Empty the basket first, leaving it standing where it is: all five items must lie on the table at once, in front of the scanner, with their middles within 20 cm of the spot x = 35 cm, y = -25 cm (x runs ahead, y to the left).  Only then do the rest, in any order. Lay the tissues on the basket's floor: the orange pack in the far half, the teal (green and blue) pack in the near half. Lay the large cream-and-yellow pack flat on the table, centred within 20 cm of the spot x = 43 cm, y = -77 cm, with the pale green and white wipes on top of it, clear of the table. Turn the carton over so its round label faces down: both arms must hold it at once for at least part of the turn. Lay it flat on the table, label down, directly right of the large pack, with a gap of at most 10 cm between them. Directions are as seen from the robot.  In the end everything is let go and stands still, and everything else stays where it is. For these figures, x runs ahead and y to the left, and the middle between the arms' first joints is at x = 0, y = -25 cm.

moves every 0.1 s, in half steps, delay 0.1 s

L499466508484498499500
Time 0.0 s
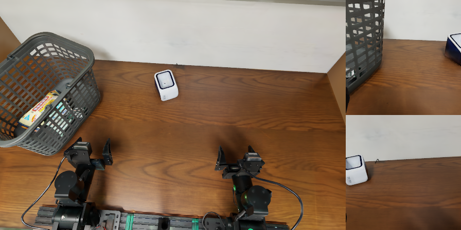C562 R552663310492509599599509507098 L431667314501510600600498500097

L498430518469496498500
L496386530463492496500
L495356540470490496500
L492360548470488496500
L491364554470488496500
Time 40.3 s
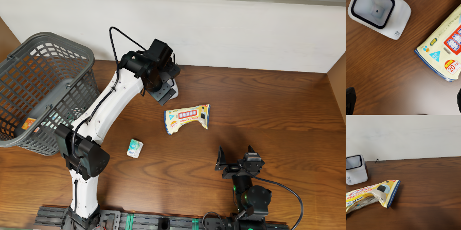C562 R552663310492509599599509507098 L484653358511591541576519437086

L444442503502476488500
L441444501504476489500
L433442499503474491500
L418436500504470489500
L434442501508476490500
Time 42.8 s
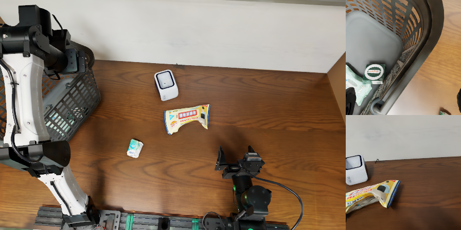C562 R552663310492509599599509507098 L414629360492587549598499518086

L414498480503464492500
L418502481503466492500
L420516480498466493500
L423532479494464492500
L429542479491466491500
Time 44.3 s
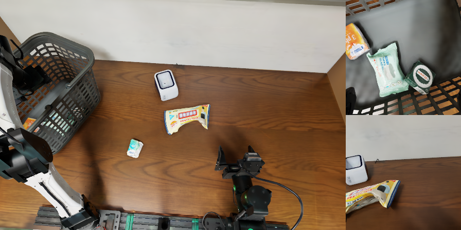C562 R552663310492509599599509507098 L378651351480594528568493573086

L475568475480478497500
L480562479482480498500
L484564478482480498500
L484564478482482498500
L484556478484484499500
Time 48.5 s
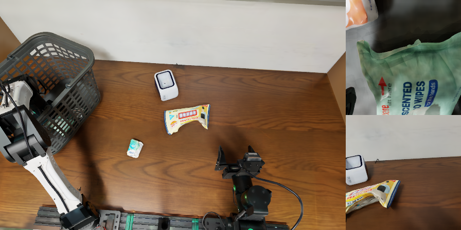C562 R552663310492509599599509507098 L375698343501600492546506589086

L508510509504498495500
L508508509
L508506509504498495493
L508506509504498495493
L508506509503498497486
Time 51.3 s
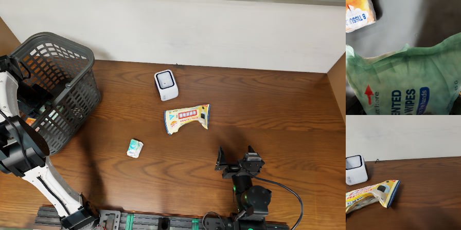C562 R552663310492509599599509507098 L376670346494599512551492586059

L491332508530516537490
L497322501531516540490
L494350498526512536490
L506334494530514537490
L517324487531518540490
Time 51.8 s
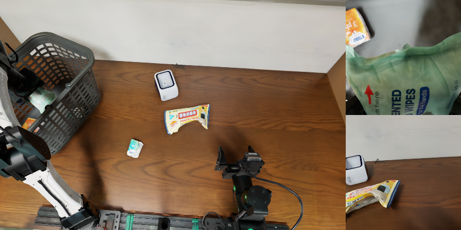C562 R552663310492509599599509507098 L377650349484595527559487580059

L513352487526514536490
L539350479526516536490
L561352468522520535490
L578370467519522532490
L580386463518520529490
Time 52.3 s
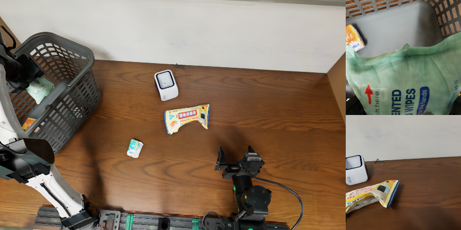C562 R552663310492509599599509507098 L386632350479590539570486570059

L575408458513514525490
L549432461508508521490
L546456463503506518490
L552472463499506515490
L568476459497508514490
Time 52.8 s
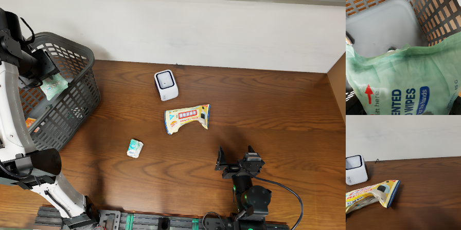C562 R552663310492509599599509507098 L402625348479587544579489560059

L549466461502504513490
L545470460504502514490
L547478459502504513490
L559486461500506513490
L540478467504504512490
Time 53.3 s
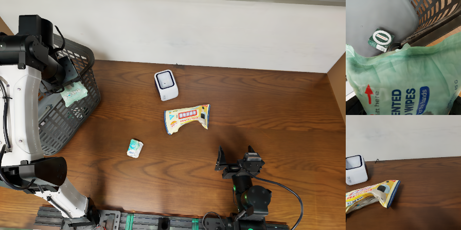C562 R552663310492509599599509507098 L418629345483591539585493552059

L538482468503502509490
L540486467503502509490
L554492465501506509490
L537484470505502510490
L535486472505502510490
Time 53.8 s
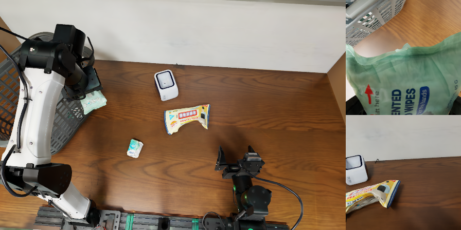C562 R552663310492509599599509507098 L433635342487594532589497546059

L539490471505502510490
L550496470504506508490
L533488477506502508490
L530488478506502506490
L537494478506504506490
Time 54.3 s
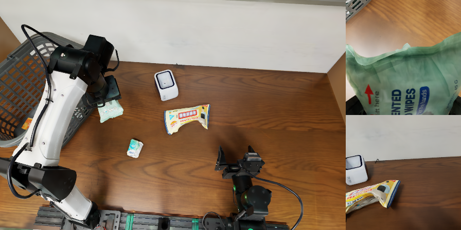C562 R552663310492509599599509507098 L445641338489596526592500540059

L550506477504506508490
L535496482506504506490
L535498484504504506490
L539506484504504506490
L552516482501508504490
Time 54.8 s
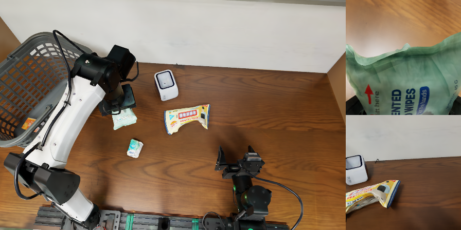C562 R552663310492509599599509507098 L457646333490597522594502534059

L538512487501504504490
L539514490501504504490
L546522488499506504490
L558528483497508503490
L542520487499506502490
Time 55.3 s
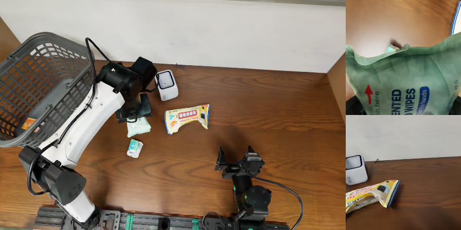C562 R552663310492509599599509507098 L467653330491598518596504528059

L542520487499506502490
L547522486499506502490
L558530483499508502490
L542522487499506502490
L540522486499506502490
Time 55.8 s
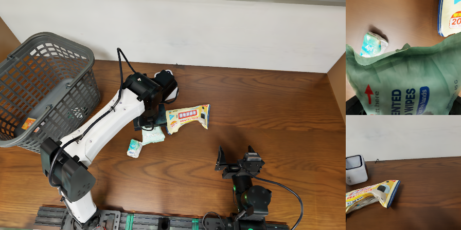C562 R552663310492509599599509507098 L481662325492599511598505521059

L546524488500506500490
L557534481498510499490
L543526485497508501490
L541526484497506501490
L544530487500508500490
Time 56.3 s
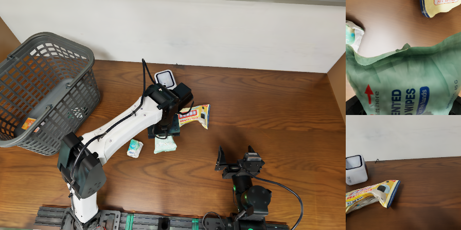C562 R552663310492509599599509507098 L491671321493600506599506515059

L556538483500510500490
L540528486499508502490
L538530487498508499490
L542534489498508499490
L547544484498510499490
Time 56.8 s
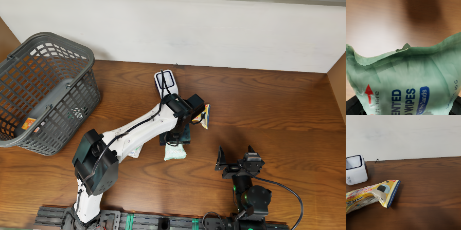C562 R552663310492509599599509507098 L501681317495600502599505509059

L539534485497510501490
L531538489498510499490
L529540495498510499490
L527546494496512499490
L521544492496512501490
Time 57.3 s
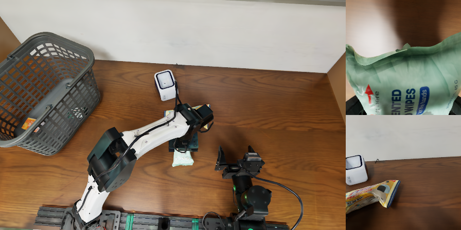C562 R552663310492509599599509507098 L509693314496600496600504504059

L516522497500512500490
L508514503504510501490
L506512506506508500490
L502516507506506502490
L500516506506506502490
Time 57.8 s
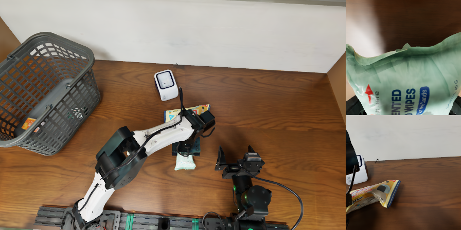C562 R552663310492509599599509507098 L512701313496600493600504501059

L500510506506506502490
L500506506506506502490
L502506507506506500490
L502506507506506500490
L500504506506506502490
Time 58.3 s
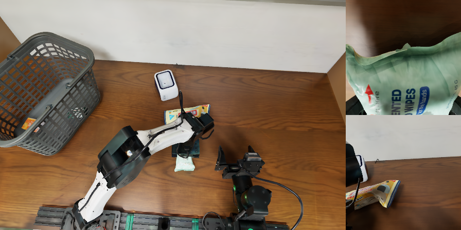C562 R552663310492509599599509507098 L512705312496600493600504501058

L502498507506506502490
L502494507506506502490
L501494509506506502490
L501494509506506502490
L502494507506506502490
L502494507506506502490
L502494507506506502490
L504494508506504500490
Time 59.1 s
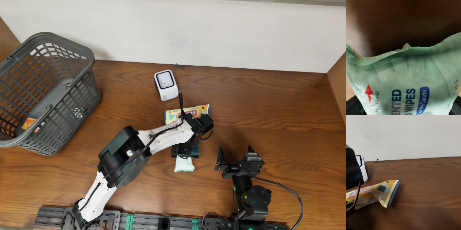C562 R552663310492509599599509507098 L511706312496600492600504500058

L504494508
L504494508
L504494506
L503494505
L503494505
